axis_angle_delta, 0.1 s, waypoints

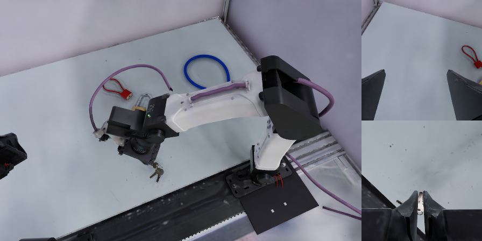R 158 4 68, 18 35 -92, 80 -59 -7, 6. L 227 299 261, 98 13 -15, 15 -97 18, 86. Camera -111 -10 700, 48 -18 -86, -37 -93 -1

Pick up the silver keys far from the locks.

right position: 2.9 0.5 3.0; rotation: 0.66 -0.08 -0.74 21.7; gripper: 0.0
left position: 0.0 0.0 0.0
